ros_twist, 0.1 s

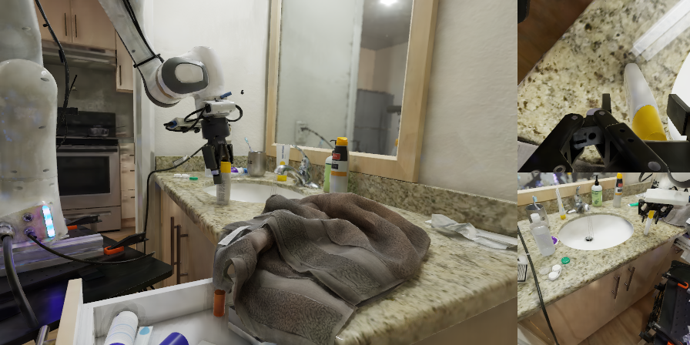R 271 357 69, 17 5 -98, -30 95 0, 57. Camera 813 -241 205, -57 81 -14, 81 58 4

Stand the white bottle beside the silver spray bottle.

twist: {linear: {x: 0.000, y: 0.000, z: -0.004}, angular: {x: 0.00, y: 0.00, z: 0.00}}
gripper: {position: 0.057}
